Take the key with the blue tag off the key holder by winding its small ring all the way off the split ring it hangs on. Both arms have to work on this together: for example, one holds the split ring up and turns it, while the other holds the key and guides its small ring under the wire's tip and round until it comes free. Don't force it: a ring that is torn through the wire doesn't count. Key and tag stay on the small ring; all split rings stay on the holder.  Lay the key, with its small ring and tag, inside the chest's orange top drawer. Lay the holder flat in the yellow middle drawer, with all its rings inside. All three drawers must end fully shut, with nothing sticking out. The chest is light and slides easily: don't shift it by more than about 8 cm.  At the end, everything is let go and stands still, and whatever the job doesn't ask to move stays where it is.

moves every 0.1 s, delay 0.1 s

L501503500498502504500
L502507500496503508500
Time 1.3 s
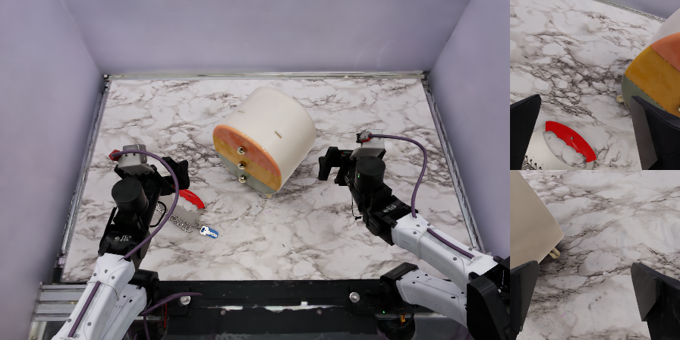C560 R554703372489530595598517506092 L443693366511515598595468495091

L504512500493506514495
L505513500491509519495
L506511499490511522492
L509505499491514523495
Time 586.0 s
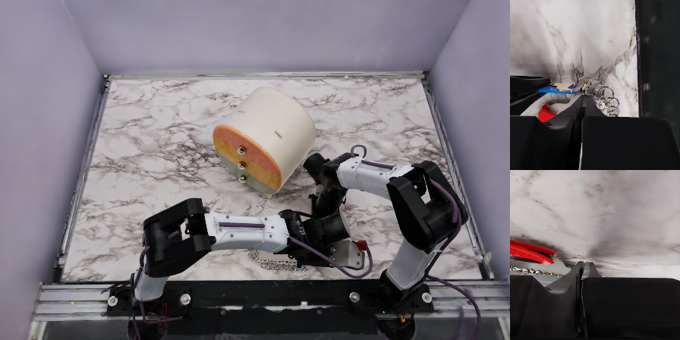C560 R540738327482595475598513483004 L540733316544590503483512402003

R495499501 L490506498503497519500
R495498501 L489505497503497516500
R494497501 L489505497503497515500
R494497501 L490505497502497515500
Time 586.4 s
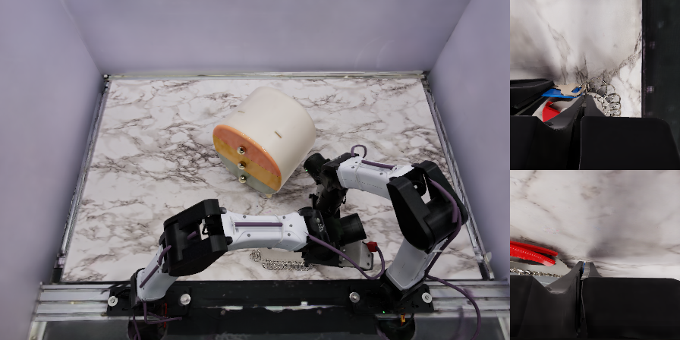C560 R540738327483595475598513483004 L541733316532595505482511402002

R494496501 L490505497502497515500
R493496501 L490504497502497514500
R493496501 L489504497502497510500
R493496501 L489504497502497508500
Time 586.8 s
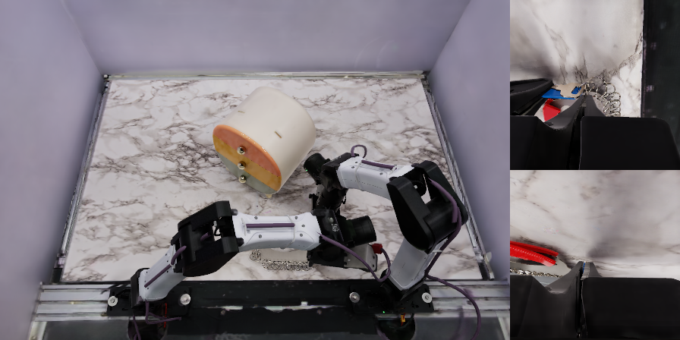C560 R540738327483595475598513483004 L542734316522597506482511402002

R493496501 L489504497502497506500
R494496501 L490504497502497505500
R495497500 L491504496501498505500
R496499499 L492504495501498504500
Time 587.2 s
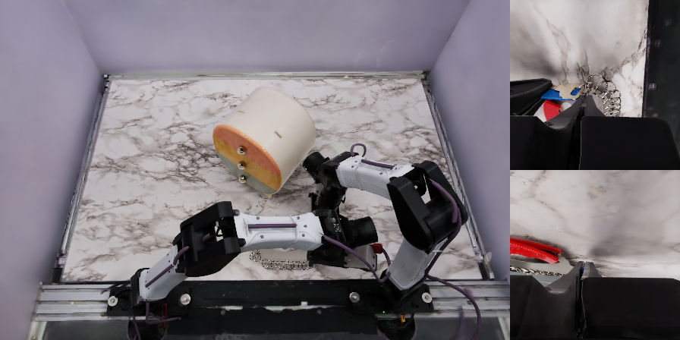C560 R539737328483595476598513483004 L541734317520598508483512402002

R498500498 L494504496500499503500
L496503497
L496503499
L497503499
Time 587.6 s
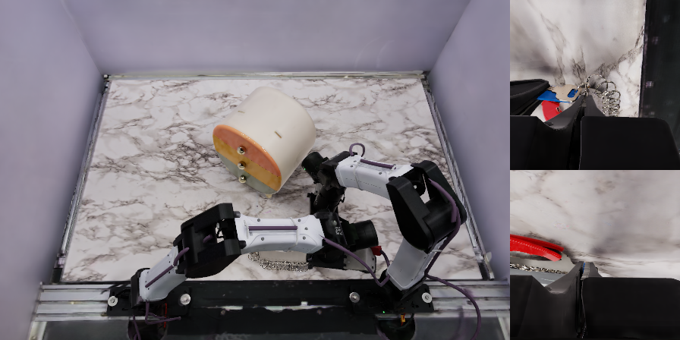C560 R539737327482595474597514482004 L540734316518598510484513402002

L498502499
L498502499
L498502500
L498502500
L498502500
L498502500
L498502500
L498502500
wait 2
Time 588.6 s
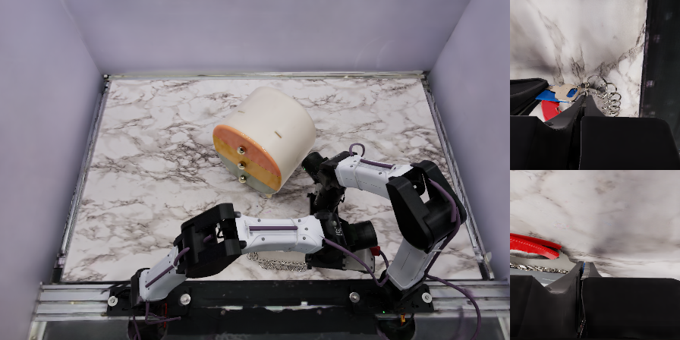C560 R538737327482595474597514482004 L539735316517598510484513402002

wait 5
R501500501
R502500501
R502500502
R502500503
R502500504
R502500505
R502500504
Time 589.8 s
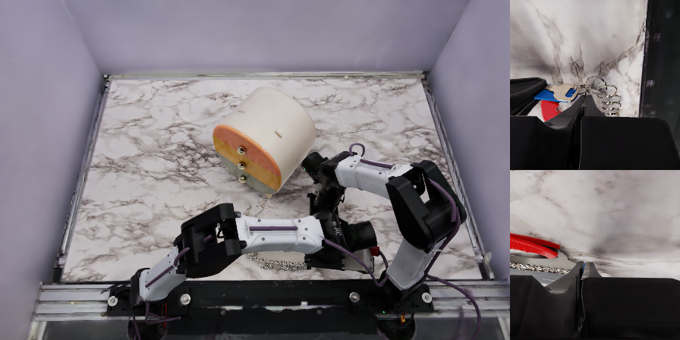C560 R538737327482595474597514482004 L539735316516598510484513402002

R501499504
R501499504
R501499505
R501499504
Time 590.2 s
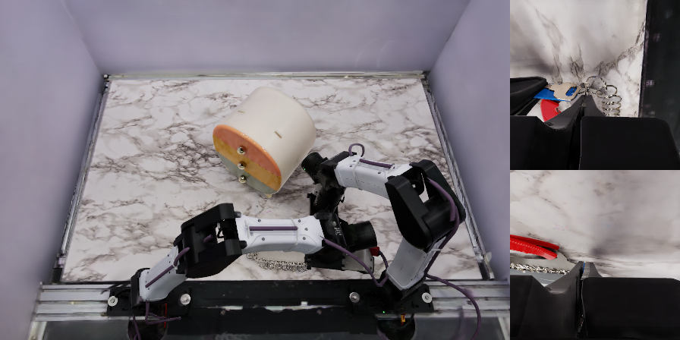C560 R539737327482595474598513483004 L539735316516598510484512402002

R501499503
hold
hold
hold
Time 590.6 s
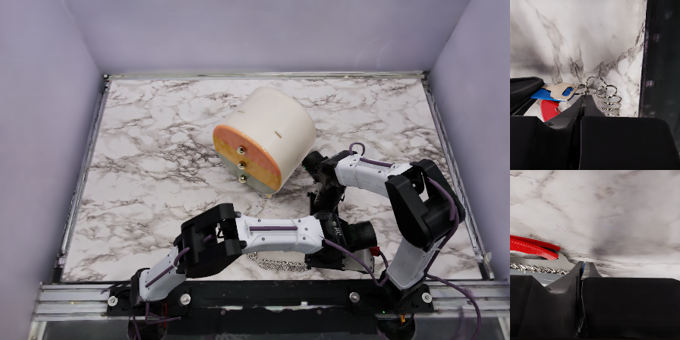C560 R539737328482595474598514483004 L539735316516598510484512402002

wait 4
R499500502
R499500502
R499500503
R499500504
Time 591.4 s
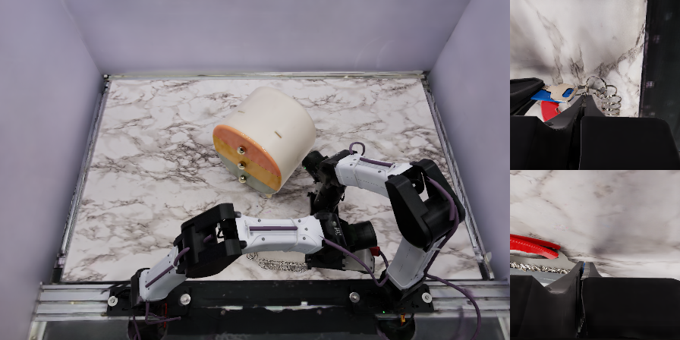C560 R539737328482595473598513483004 L539735316517598510484512402002

R499500504
R499500504
R499500503
R499500503
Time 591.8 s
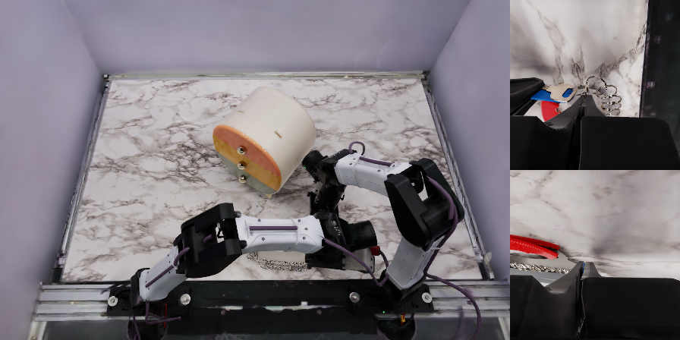C560 R539736328482595473598513483004 L539735316517598510484513402002

R499500503
R499500503
R499500503
R498500502
R499500502
R499500502
R499500502
hold
R500499501500500498497
R501499500499500496497
R501498499499500496497
R502498499500500496497 L500500498
R502498499 L500500497
R502498499 L500500497
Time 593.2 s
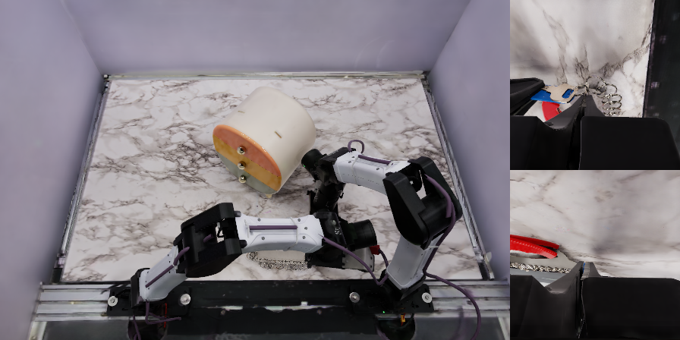C560 R539736329483595472598512483004 L539735317517598511484514402002

R502498499 L500500497
R502498499 L500499497
R501498499 L501500497
R501498499 L501499497
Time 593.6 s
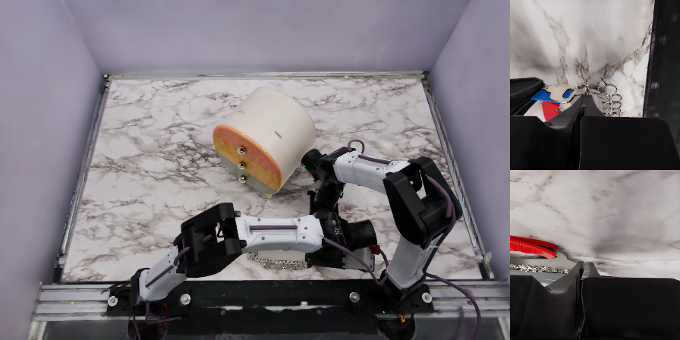C560 R539736329485595472598511482004 L539735317517598511484514402002

L501499497
L501499497
L501499497
L501499497
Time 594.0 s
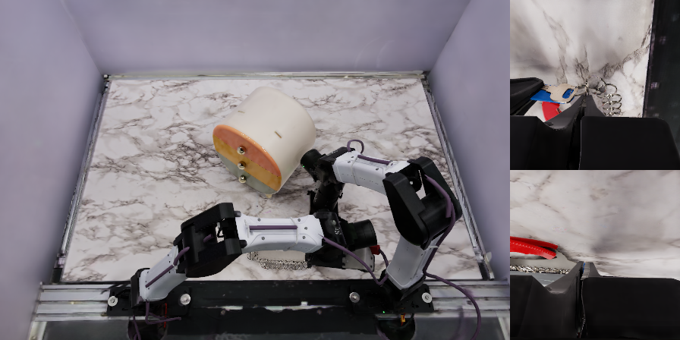C560 R539736329486595473598509482004 L539735317517598511484514402002

L500499498
L500500498
hold
hold
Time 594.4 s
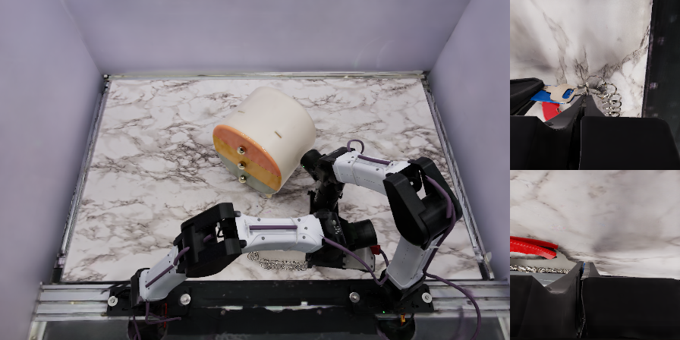C560 R540736329486595473598509482004 L539735317518598510484513402002

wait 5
R499502500
R499502501500500502497
R498504501500500503497
R498506500500500504497
R498506500500500504497
R498507500500500504497
R498507500500500504497 L499500500499500499500
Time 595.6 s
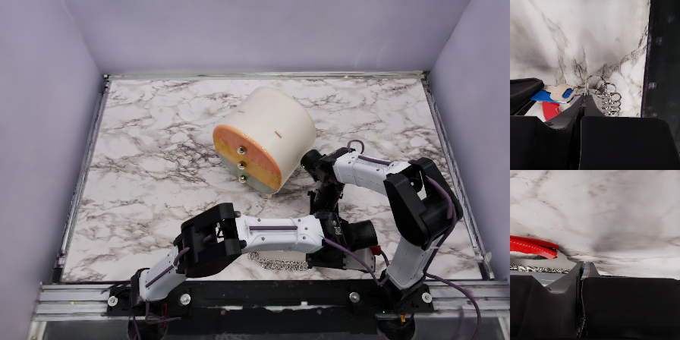C560 R540736328486595473598510483004 L540734316517598510484513402002

R498507501501500504497 L499500501499500498500
R498507501501500505497 L499500501499500495500
R498508502501500505497 L499499501499501492500
R498507502501500505497 L500497501498501491500
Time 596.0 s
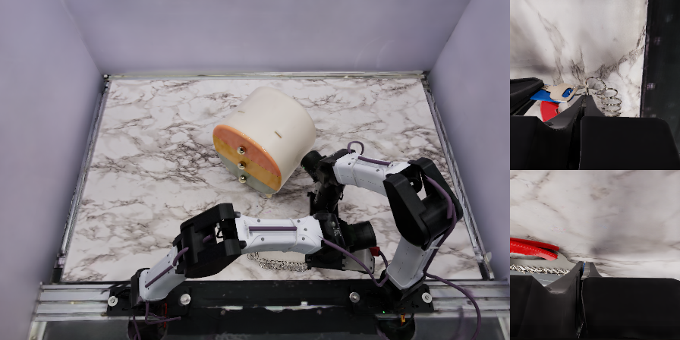C560 R539737328484595473598511483004 L539735316519598510484513402002

R499506503501501505497 L501497502498501491500
R500506503501501504497 L503497503498501491500
R501506504501501504497 L503497503498501490500
R500506504502500505497 L502496503497501486500
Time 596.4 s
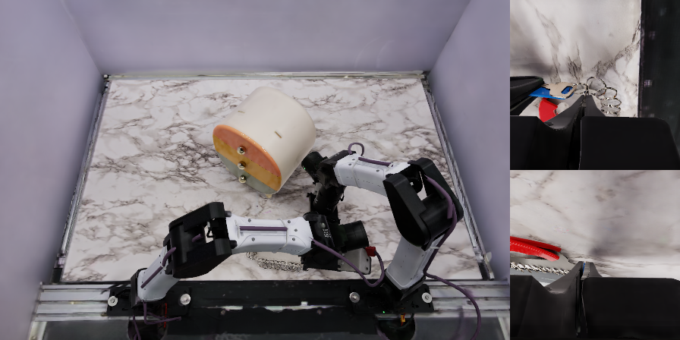C560 R538737328482594472598514483004 L538735315525596509484513402002

R500506504502500505497 L502495503497502483500
R500505503502500505497 L502495503497502483500
R500503504502500503497 L504495503497502485500
R501503503 L505496503498501490500
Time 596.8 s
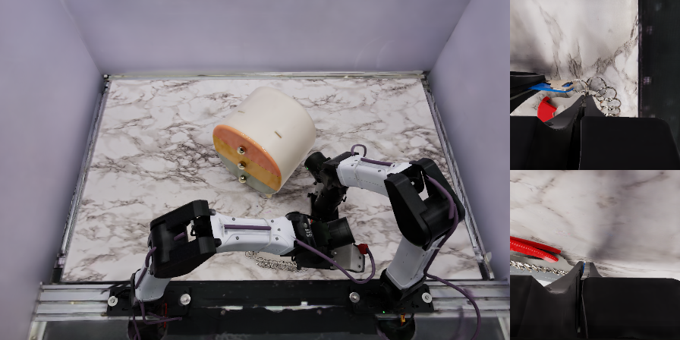C560 R538738328477593473597519482004 L537734315538592507484514402002

R501503503 L505496503498501494500
R502503502 L504496503499501496500
R501503502 L503496503499500497500
R501502502 L503497503499500497500
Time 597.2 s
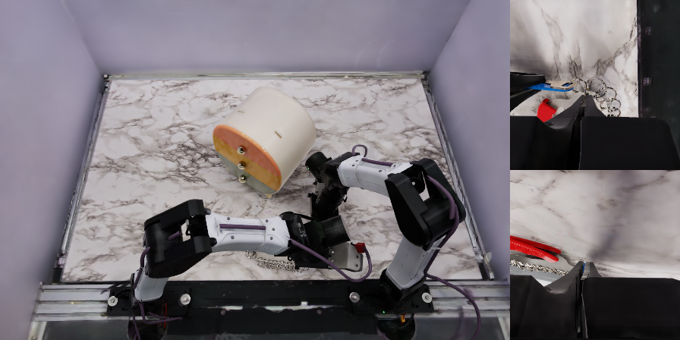C560 R538738328476593473596520483004 L537734315542591505484513402002

R500502502 L502496503
R500501502 L502496503
R501501502 L502496502
L502496502
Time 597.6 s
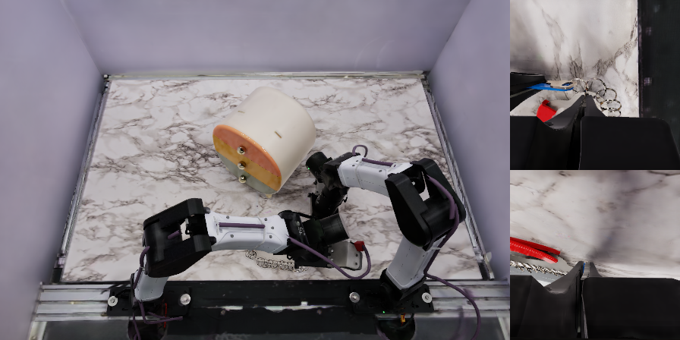C560 R538738328476593473596520483004 L537734316542590504484512402002

L502497501
L502497501
L502497501
L502497501
L502497501
L502498501
L502498501
L502498501
L502498501
L502499501
L502499501
L502499501
L502499501
L502499501
L501499501
R499500500 L501499500500500498500
R499500500500500501497 L501498500500500496500
R499500499 L500498500499501492500
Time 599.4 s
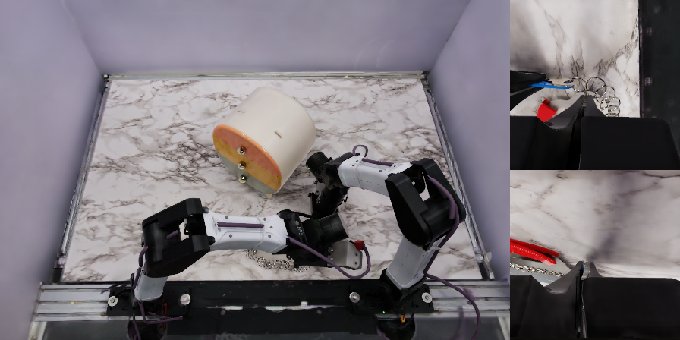C560 R539739329476594474597520483004 L538733316544590504484512402002

R499500498500500503497 L500498500499501489500
R498500498500500503497 L500499499498502488500
R498500497500500504497 L501500498497502488500
R498499497500500504497 L501501497496503490500
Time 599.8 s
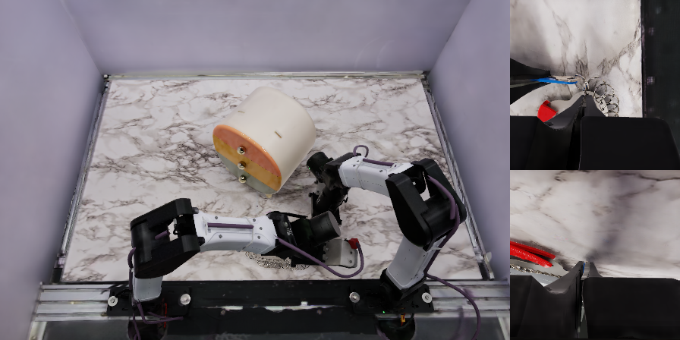C560 R539739329476594475596520482004 L537732316552585505486515402002

R498499496500499504497 L501501497496503491500
R498499497499499503497 L502501497497502494500
R498499496499499503497 L502501497497502496500
R498499496 L502501497498502497500
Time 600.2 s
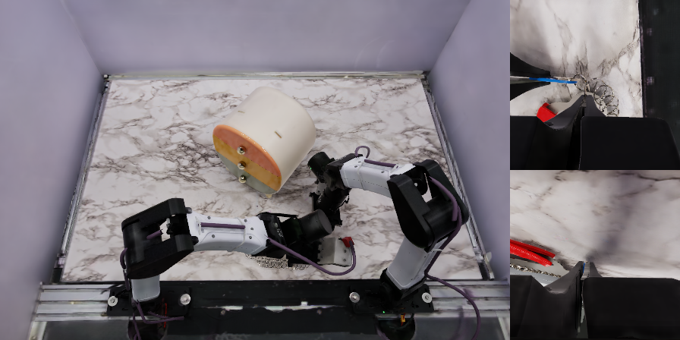C560 R539739329474594476596522482004 L537732316558581503486514402002

R498499496 L502501497498502498500
R498499498 L501501498498501498500
R498498498
R499499499
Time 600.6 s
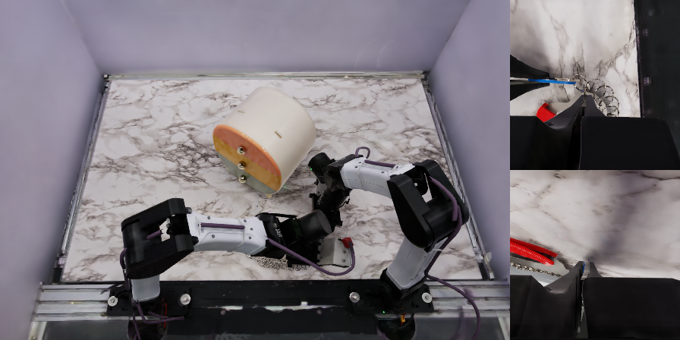C560 R539739328473593475596523483004 L537732316559581501485513402002

R499499499
hold
hold
hold
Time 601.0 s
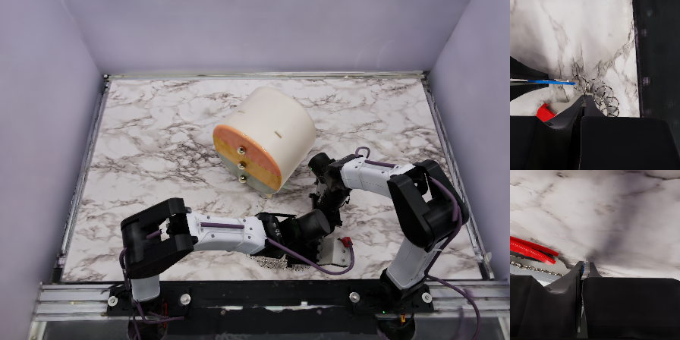C560 R539739328473593475596523483004 L537733316560580501485512402002

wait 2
L501499501500500498500
L501499500500501495500
R500499499500500501497 L500499500499501491500
L500498500499501489500
R500499499500500502497 L501498500498502487500
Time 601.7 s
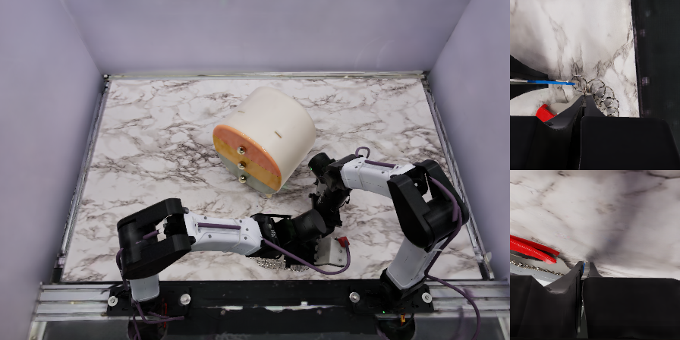C560 R538739328472593475596524483004 L536732315564577500485512402002

L502499501498502486500
R501501500500500502497 L502499501498502488500
L503499500499501490500
L503499500499501494500
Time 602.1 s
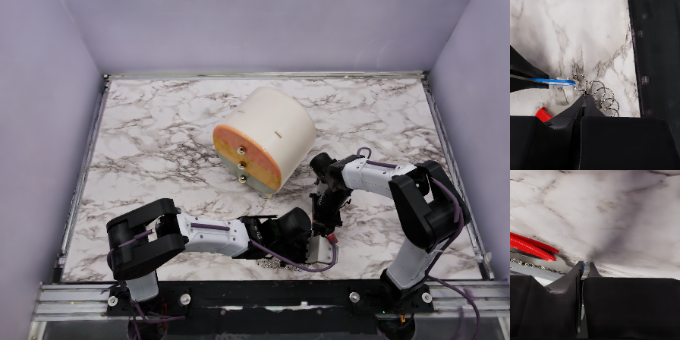C560 R538738328470592475595526482004 L535732316573568497485512402002

L503499500500500496500
L502499500
hold
hold
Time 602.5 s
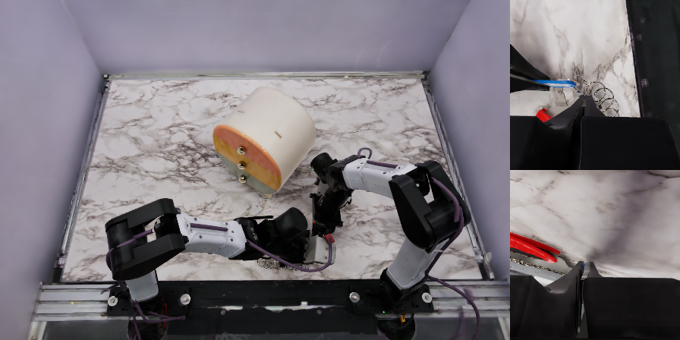C560 R538738328470592475595527483004 L536732316576565496485513402002

hold
hold
L500500500499500498500
L500500500499500496500
R500500499500500501497 L500500500498501492500
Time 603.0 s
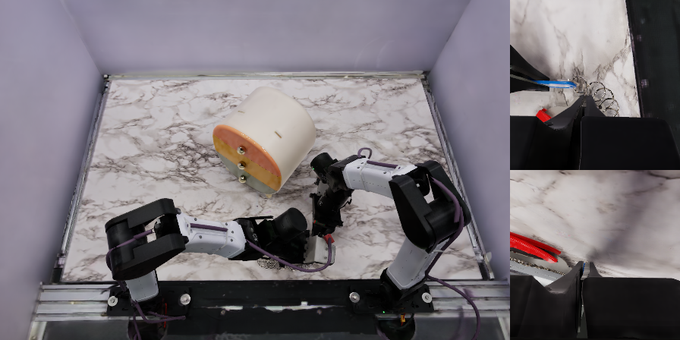C560 R538738328469592475595527483004 L536732316577564496485513402002

L500499500498501489500
R500500500501500502497 L500499500497501487500
L500498500497501486500
R501500500500500502497 L501498500497501487500
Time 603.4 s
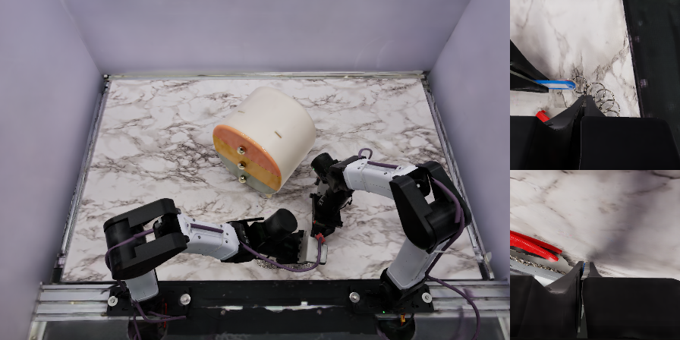C560 R538738328468591475594528483004 L535732315583556495485513402002

L502499500498501489500
R502501500 L503500500498501493500
R502501498 L503502501499500497500
R501501497 L500507501
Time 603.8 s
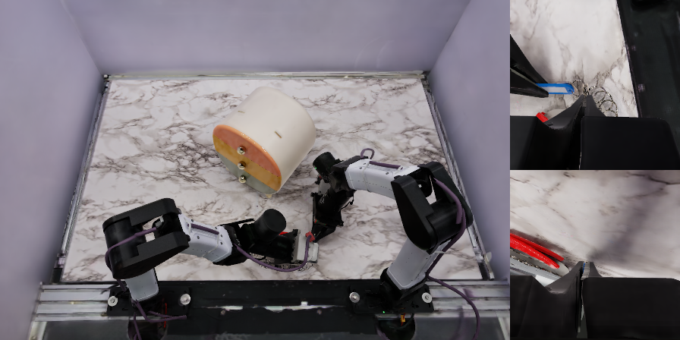C560 R538738329466591476594530483004 L535730315589546493485513402003

R500501497 L499509501
R500500497 L499509501
L499508502
L499508502
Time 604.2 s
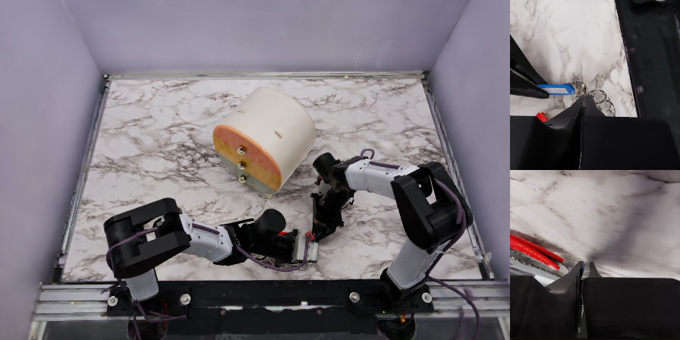C560 R538739328466591476594530483004 L536730315589545492485512402003

L498506502
L498505502
L498504502
L498504502
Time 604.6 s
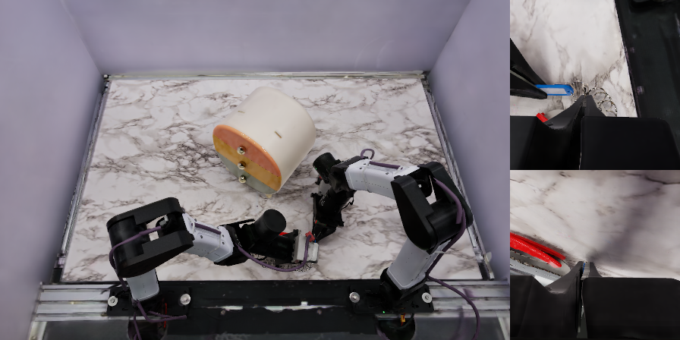C560 R539739328467591476594530483004 L536731315589545491484512402003

L498504502
L498504502
L498503502
L498503502
L498502502
L499502502
L499502501
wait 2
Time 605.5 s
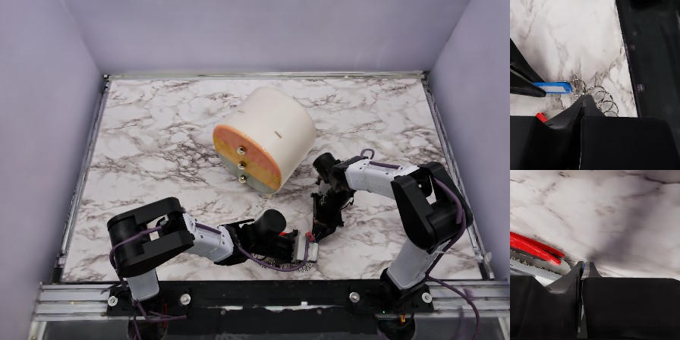C560 R539739328467591476594530483004 L535731315589546491485511402003

hold
hold
hold
hold
